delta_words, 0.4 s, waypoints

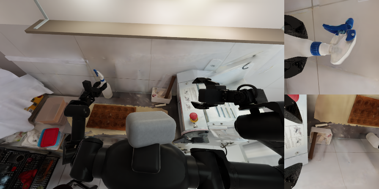R 260 475 345, -30 73 61, 3 -63 77, 91. L -334 728 634, 25 27 93, 97 1 -26, 41. Camera 942, 0 82 57, 100 0 0

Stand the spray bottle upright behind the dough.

R right 0 open 1 L left 2 down 16 tipnear 1 open 31
